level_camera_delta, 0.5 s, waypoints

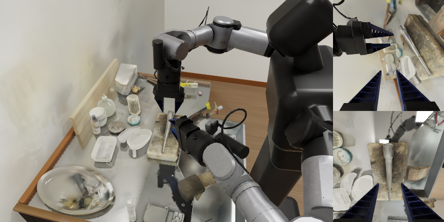R 16 653 716, 1 100 1, 99 -1 -16, 50. L 24 608 589, -42 34 84, 18 94 -29, 35. Camera 777, 0 68 74, 100 -1 0

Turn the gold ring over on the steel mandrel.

R498492501500500501501 L500500500500500500501
